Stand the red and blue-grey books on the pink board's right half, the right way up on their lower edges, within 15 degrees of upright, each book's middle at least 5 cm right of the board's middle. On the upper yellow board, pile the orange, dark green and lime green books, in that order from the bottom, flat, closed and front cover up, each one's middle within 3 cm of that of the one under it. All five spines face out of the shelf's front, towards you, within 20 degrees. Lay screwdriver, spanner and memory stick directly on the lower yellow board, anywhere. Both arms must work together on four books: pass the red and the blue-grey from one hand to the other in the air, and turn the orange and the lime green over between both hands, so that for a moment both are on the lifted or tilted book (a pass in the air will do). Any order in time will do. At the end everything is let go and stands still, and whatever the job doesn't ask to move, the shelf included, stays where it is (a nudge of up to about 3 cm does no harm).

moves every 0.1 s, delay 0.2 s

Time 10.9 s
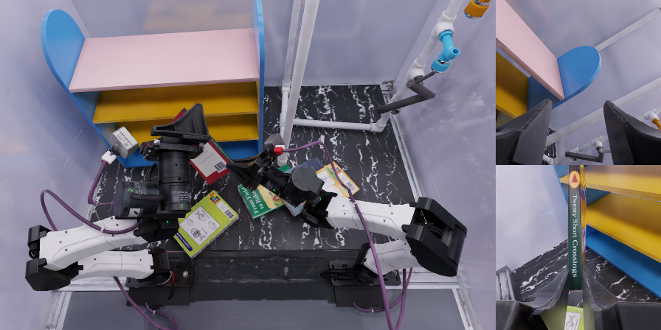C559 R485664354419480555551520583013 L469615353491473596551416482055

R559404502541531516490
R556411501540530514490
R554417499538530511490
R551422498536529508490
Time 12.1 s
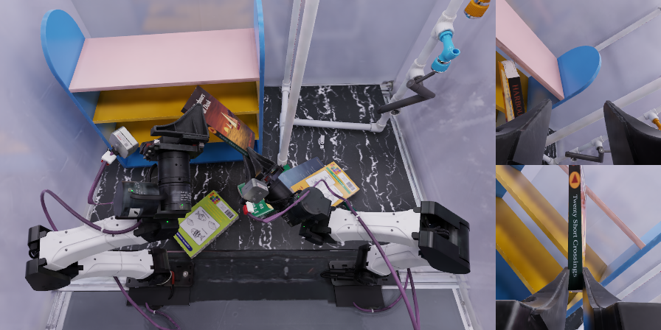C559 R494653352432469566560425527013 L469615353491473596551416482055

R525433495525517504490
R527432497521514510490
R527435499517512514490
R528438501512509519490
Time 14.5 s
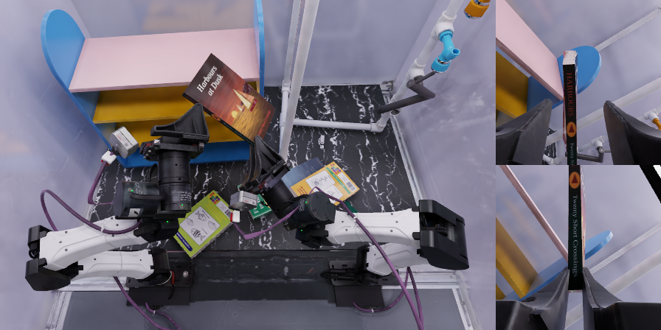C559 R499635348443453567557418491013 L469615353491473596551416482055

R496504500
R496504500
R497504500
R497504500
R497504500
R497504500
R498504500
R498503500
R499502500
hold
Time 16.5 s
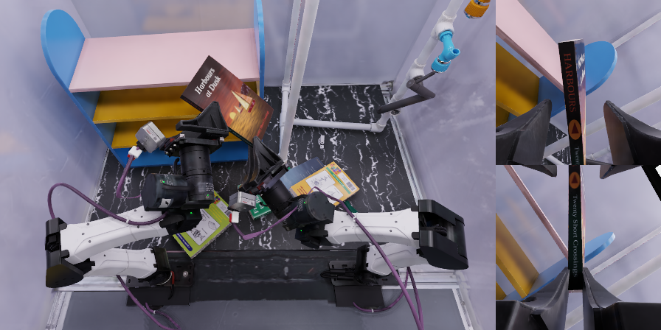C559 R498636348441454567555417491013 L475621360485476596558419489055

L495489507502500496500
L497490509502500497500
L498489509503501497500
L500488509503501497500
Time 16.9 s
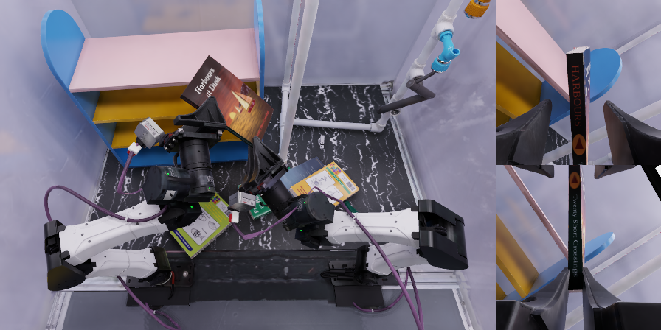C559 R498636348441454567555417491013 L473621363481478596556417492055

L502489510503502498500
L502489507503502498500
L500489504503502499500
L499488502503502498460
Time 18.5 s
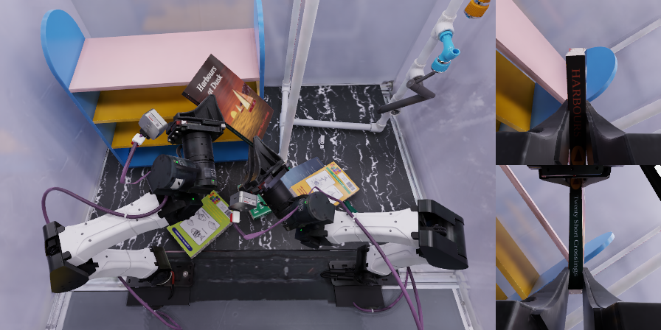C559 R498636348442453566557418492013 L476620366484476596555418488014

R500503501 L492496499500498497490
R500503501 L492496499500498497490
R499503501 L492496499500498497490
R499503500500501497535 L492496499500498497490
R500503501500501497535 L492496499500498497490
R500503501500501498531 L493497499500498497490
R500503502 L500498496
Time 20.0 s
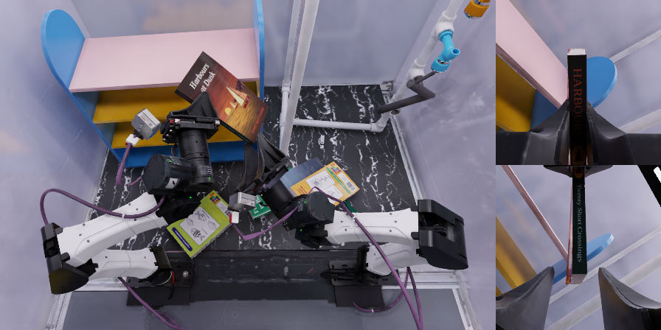C559 R498636348441453566555417490047 L472618366480475595553416489014

R541534466495505497522 L502504501
R547543475487511491515 L504498500500500505490
R550556485481517484500 L505492499501499509490
R550570493474521476500 L507480496502497515490
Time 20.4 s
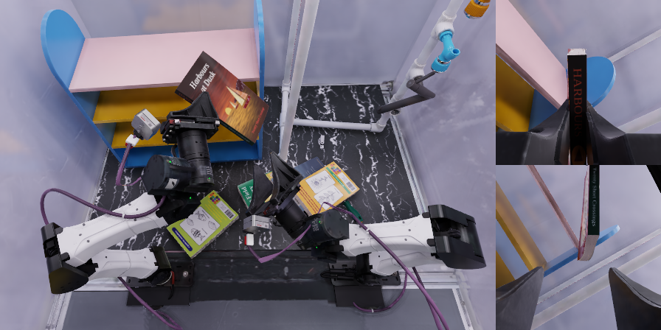C559 R507646336438460567551414495068 L472618366480475595553416489014

R549582497471524470500 L508468493504496520490
R541581498474522471500 L507454490506494526490
R535576499480520474500 L504447488508492530490
R531563498485517479500 L503445487510490535490
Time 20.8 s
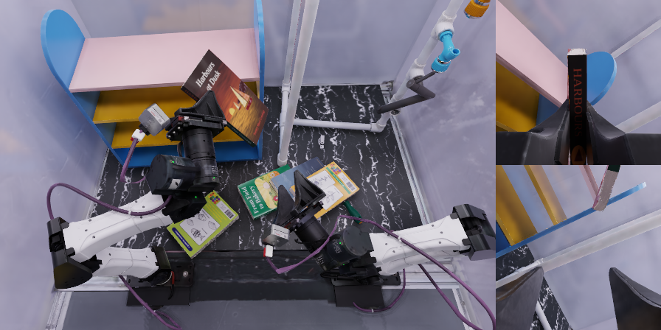C559 R521662333444489582537408512068 L476613365482472594566426490014

R531552497488515485500 L505446487511489538490
R530544496489513489500 L507447487512489541490
R531541497491512491500 L509447487512489543490
R533541498492511492500 L509448488513489544490
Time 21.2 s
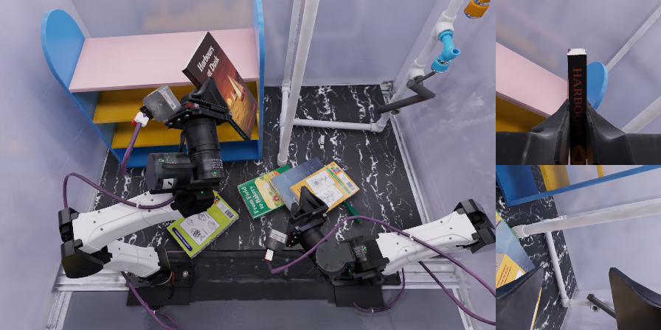C559 R527678331454511588522405523068 L478600362484463591585448494013

R533541498494511492500 L510450489513489545490
R535538499495512493500 L511457490513490543490
R534534500496514494500 L514464492512490541490
R534531501497515495500 L516472494510493535490
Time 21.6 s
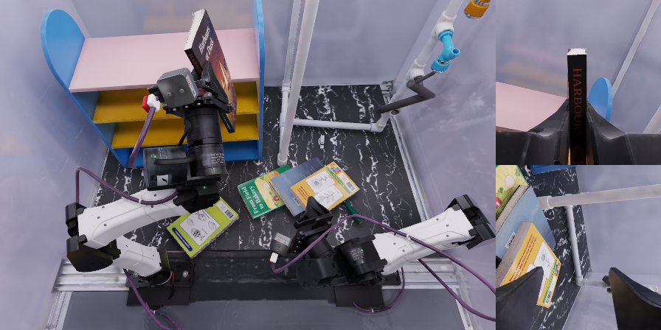C559 R533690330461523589515406531068 L478589359488453588596474499014

R532530500497515496500 L517477495509494530490
R535542503500520497500 L516483496507497523490
R537553506503525497500 L514487497506499517490
R529555508506522498500 L516490514505500513490
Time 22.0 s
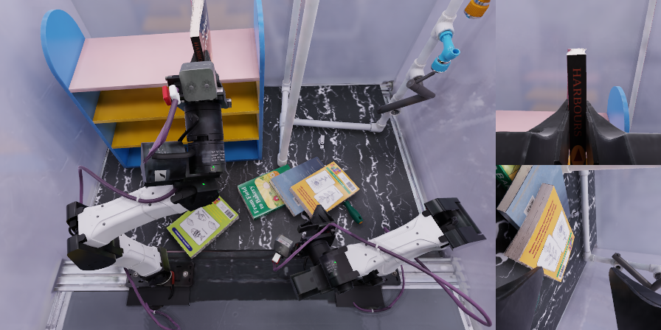C559 R542704330478531593511407534068 L479582357495446584600500506014

R521551509506517499500 L520492531505501510490
R505537506504510506500 L524493546505501509490
R490530503502504509500 L527497555504502508490
R490520502502501506500 L531498555503505507490
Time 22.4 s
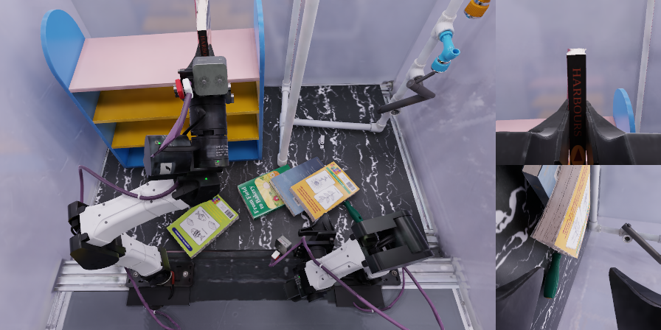C559 R549720331498527596509404527068 L480581364495445583599505510014

R492510502502500504500 L532498554503507506490
R495501503502500503500 L528500551503507505490
R497498503503499501500 L524503549503507504490
R498496503503499500500 L520510544503506503490
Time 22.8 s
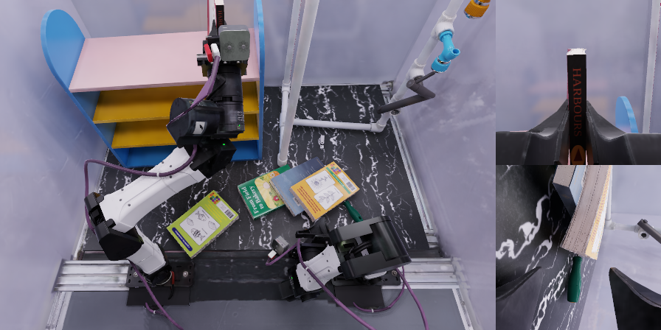C559 R547726331499528596515405528068 L487583381496444583599509511014

R498496503503499499500 L517514540502505502490
R498495503503499499500 L511508526503505501490
R498496502503499499500 L506500513503504500490
R498496502503499499500 L501492503504504500490
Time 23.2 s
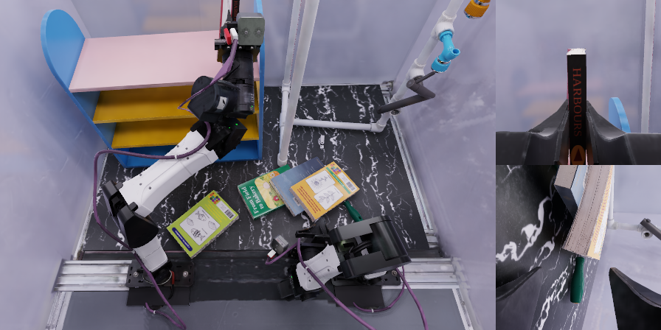C559 R547726331499528596516405528068 L493590394499445584599512509014

R498497501 L497489499504503499490
R500497501 L497489499504502500490
R501497500 L496490499503502500490
R502498500 L495491499503501500490
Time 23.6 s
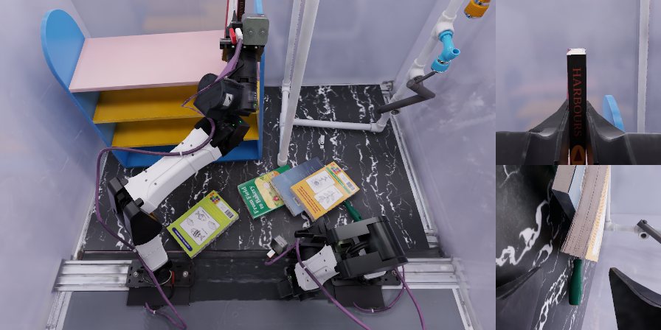C559 R546726332498526597516405526068 L494590395501445583599512507014

L495492499
L496493497
L496493497
L497495497
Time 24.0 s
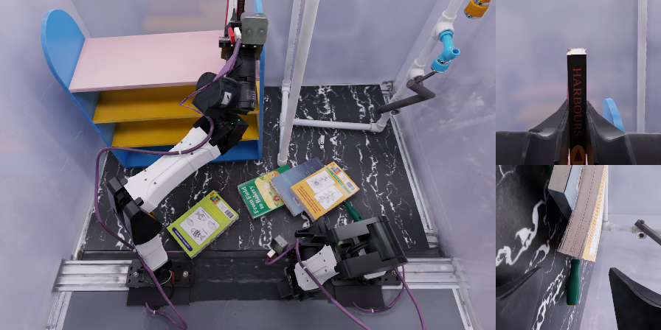C559 R546725332499525597515404525068 L494589396502443582599513506014

L497497498
L498499498
L499499499
L498499499
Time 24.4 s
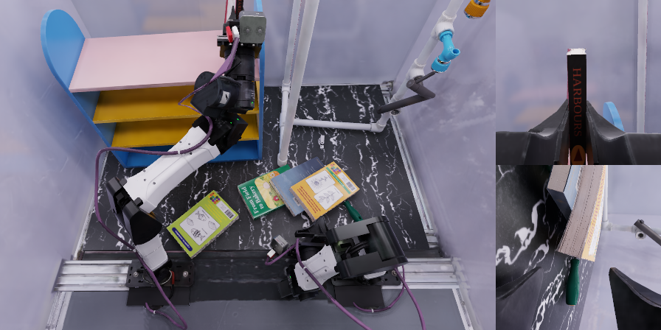C559 R546725332499525597515404525068 L493588395502442582599512506014

L498500499
L498500499
L498499499
L498499499
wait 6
R500504505 L504505513
R500507510 L508508526
R500507516 L512512537499500500490
R501504520 L519519545
R498500517501497501500 L526525540496502504490
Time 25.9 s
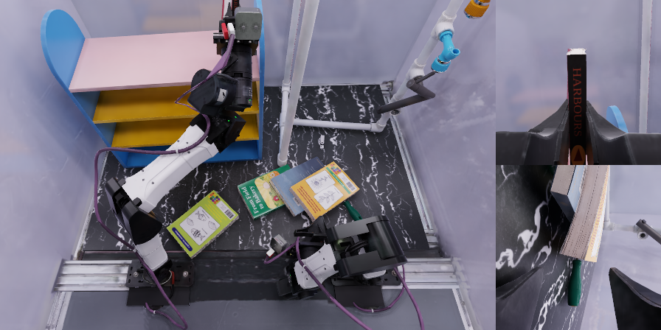C559 R547727333501527596515405526068 L490585398498441581599508508014

R494498516502496501500 L529529534496503505490
R493498515503496500500 L527526526497503504490
R495498516504497499500 L522520521499503503490
R495497516504498500500 L518517516
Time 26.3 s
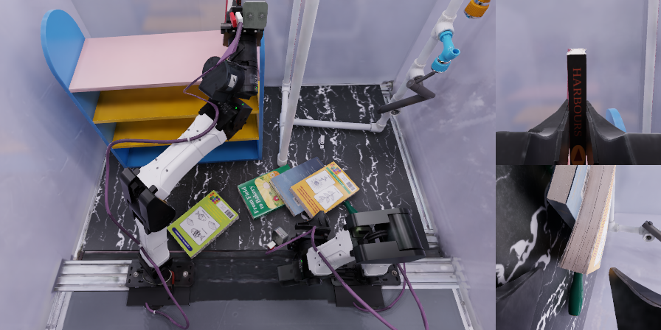C559 R547727338500529596516405528068 L495590407499443582599511508014

R495496515504498501500 L516517513
R495494513504498502500 L516517510
R495494512504498503500 L516518509
R495494509503499503500 L517519509
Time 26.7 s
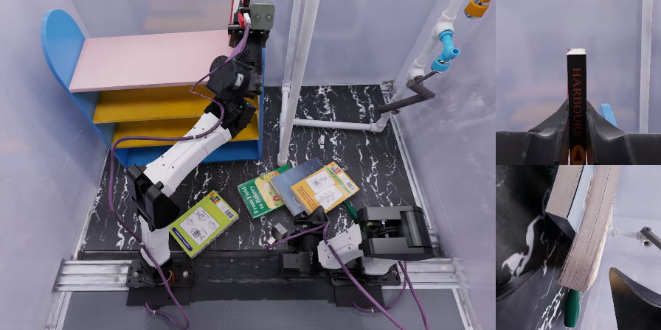C559 R547728342500528596512405528068 L497593409501444583599512507014

R497495506503499503500 L518522510
R497495504502500503500 L519526511
R500497502502500503500 L519527512498501503490
R502497502502500503460 L518525511498501503490
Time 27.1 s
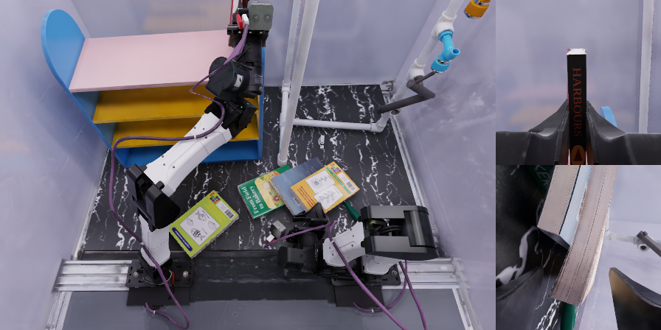C559 R546728344498527596512404527068 L497592409500443582599510508014

R502498502501500503460 L517523510498501503490
R502498502501501503460 L516521509
R500499501501501503467 L516520509
R500501500500500502469 L516520509
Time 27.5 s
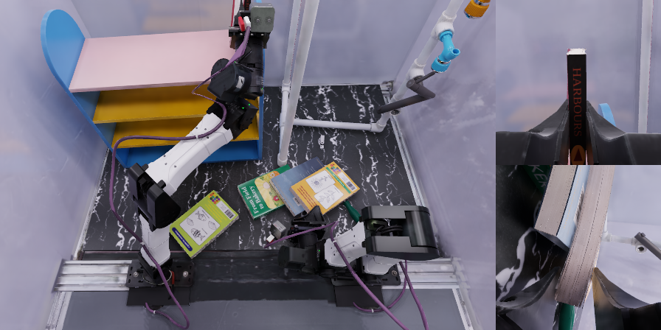C559 R546727344498525597512404525032 L497594409500443582599510507014

R500503500498500501471 L515519508
R500505499497499500472 L513515506
R500505499497499500472 L508507502
R500505499 L502500499
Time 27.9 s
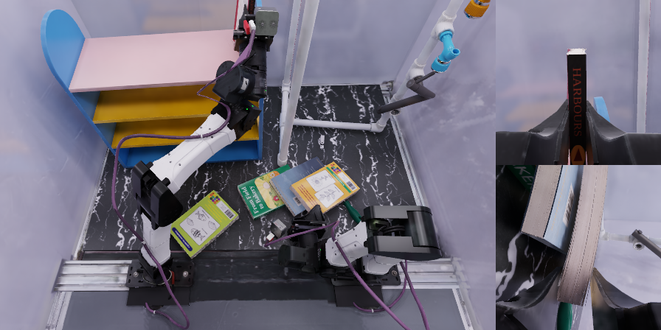C559 R546725345499523597514404523029 L500598412501444583599512507014

R500505499
R500505499
R500504499
R500504499
R500504499
R500504499
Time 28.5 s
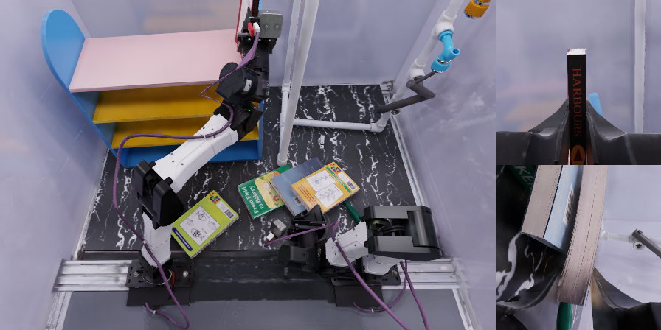C559 R546725345499523597514404523029 L501599412502444583599513507014

R500504499
R500504499
R500503500
R499503500
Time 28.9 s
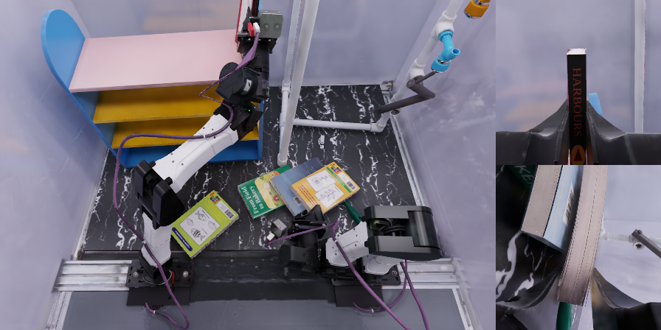C559 R547725345499523597513404523029 L501599412502444583599513507014

R499503500
R499488498501500500490 L499500500500500500514
R499473497503500498490 L498501500500500500514
R499458496506500497490 L498500500500500500513
R496446496509500496490 L498501501
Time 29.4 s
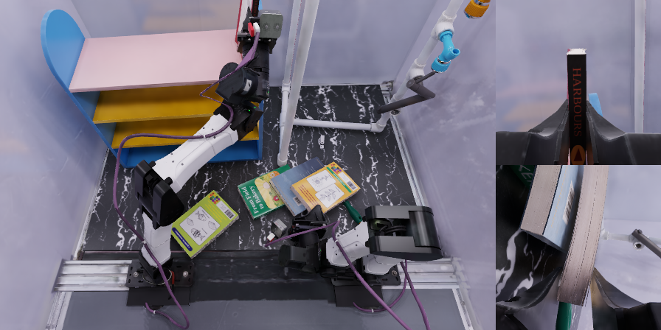C559 R548725344499525597513404525029 L501599412502443582599513506025

R494439495512499495490 L499502486
R493434493513497494474 L499502470
R486425483509489497477 L498509455498501503536
R479415473506482500478 L489507444499502504536
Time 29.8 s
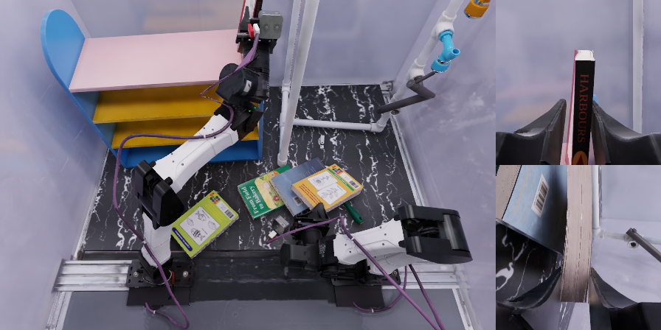C559 R547716343497527596513405528023 L504601410504444583599514504026

R471408466503475503479 L476519442498506509526
R471408464502473504479 L467531446498510513500
R476416470502472503490 L465544451499514517500
R477421476503472503490 L473550453500519519500
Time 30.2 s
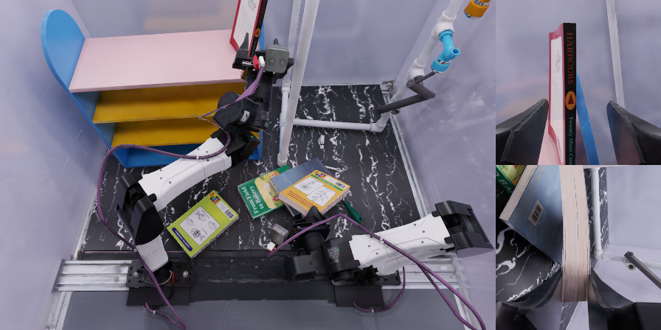C559 R537702332474537589515410541022 L504608395515447584598522496062

R476424481503471504490 L480558457501523521500
R473423484503470507490 L486565461502526524500
R471426485504472509490 L487570463503529527500
R470428486504474512490 L490571461504533528500
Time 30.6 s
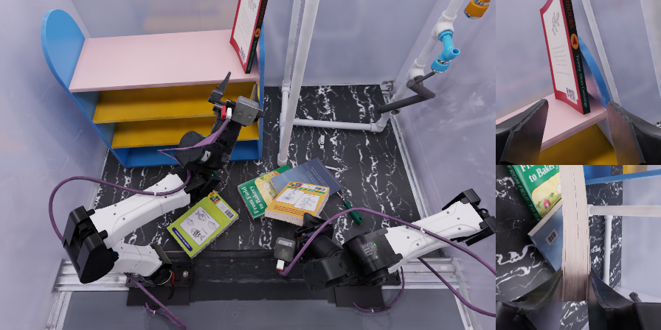C559 R529687321444548567503420560022 L493625377544453576587542475062

R473435491506481513490 L493572458505535529500
R477439496506487514490 L495573454505538529500
R483445504508494514490 L496576452504539528500
R488447509509499514490 L495579450503539528500
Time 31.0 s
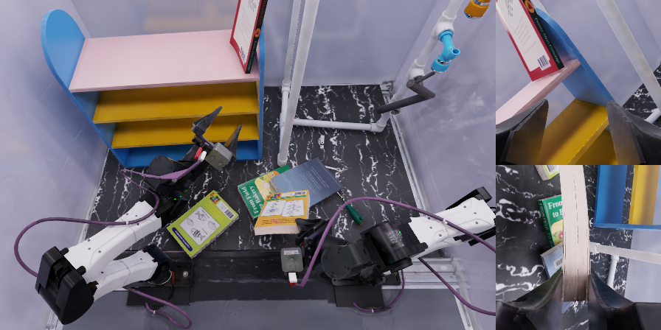C559 R523680314429553547488426566022 L487642367571462559567561459062

R490449512511503515490 L498580447502538525500
R491448514511505516490 L500579444502538523500
R492448515511506516490 L509569448502534517500
R492448515511506517490 L514557454504528512500
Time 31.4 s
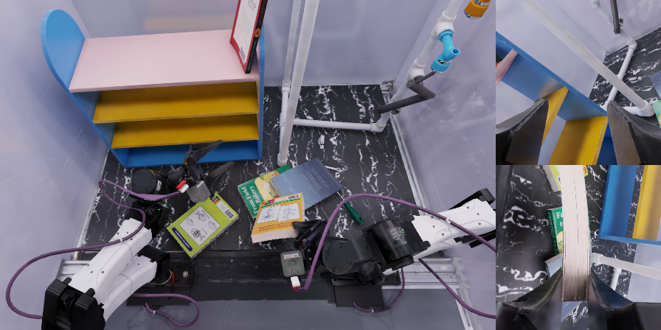C559 R522680312426555540482428566022 L484666351595483525529576442062

R493451515511506516490 L514541467504520508500
R494460515510507514490 L512531477504514505500
R498471515509508510490 L506518490503506503500
R500479514507508508490 L502513498
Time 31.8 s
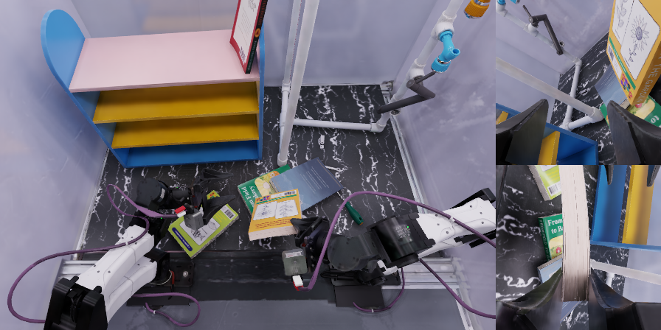C559 R520672312422548540486424564022 L488680338600493497504580440062

R501486511506507505490 L500509503
R502491509504506504490 L499508505500497501500
R503495507502505502490 L499508505499497501500
R502499504501503501490 L499508505499497501500
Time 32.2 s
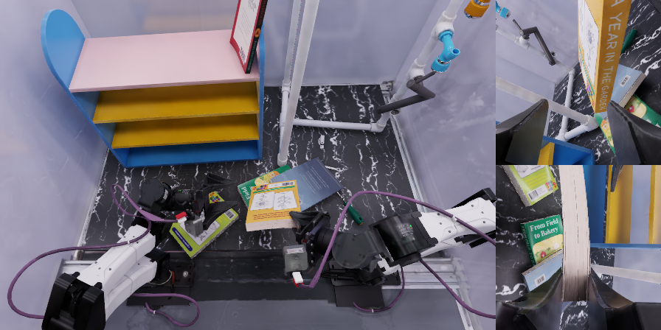C559 R519667315421541546494420560022 L489681336600493493501581441062

R502501502 L499508505498497501500
R501502500 L499506505498497501500
R501503499 L500505505498497501500
R500503499 L500503505498497500500
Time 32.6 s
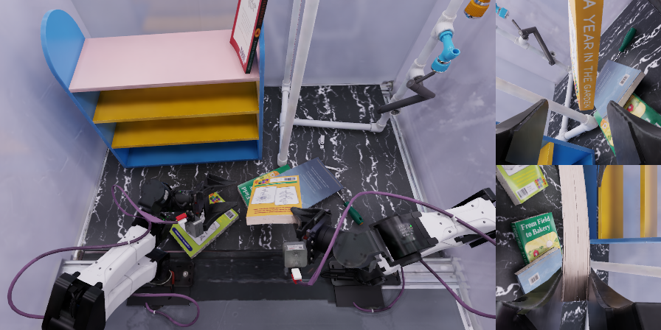C559 R520666316422539549497419559022 L489682336600494493501581442062

R500504498 L500503504
R500504499 L500502502
R500504499
R500504499 L500497499
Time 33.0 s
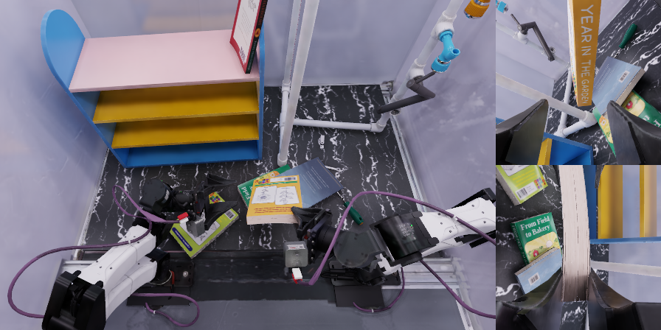C559 R520666316422538549497419559022 L489684337600495496502580440062

R500503499 L500497499
R500503499 L500497498
R500503499 L500497498
R500503499 L500498498
R500503499 L500498499
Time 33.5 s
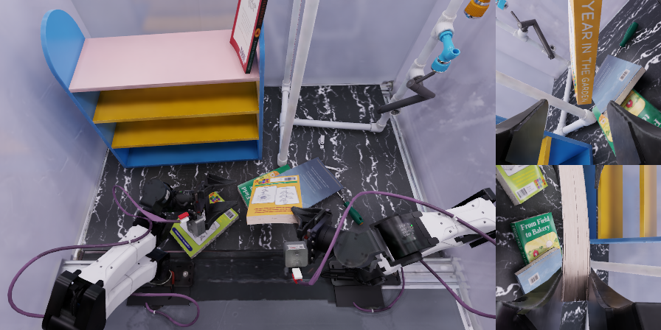C559 R520666316422538549497419559022 L489683338600494496502580441062

R500503499
R500503499
R500503499
R500503499
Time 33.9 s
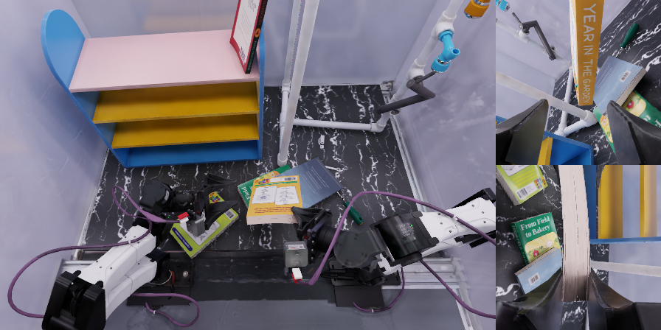C559 R520666316422538549497419559022 L489683337600494496503581441062

R500503500
R500503500
R500502500
R500502500
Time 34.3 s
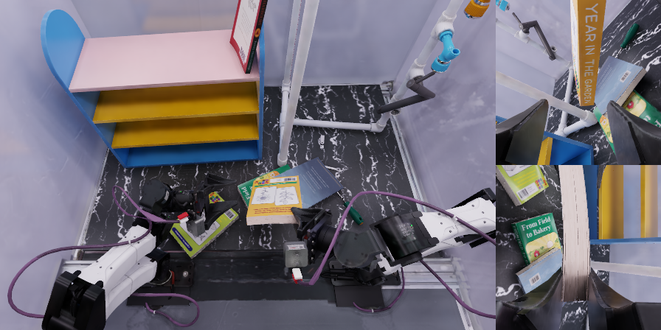C559 R520666316421539548497420559022 L489683337600494496503581441062

R500502500
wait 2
L509506499498499496500
L518512497497498491500
L517512497497498491500
L517502502499495491500
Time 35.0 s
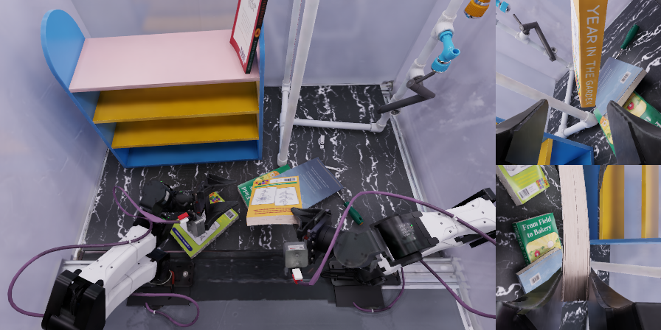C559 R520666316421539548496420559022 L491685336600492494502579439062

L515483507504493490500
L517478504506494489500
L512485506504495492500
L510489509502494495500
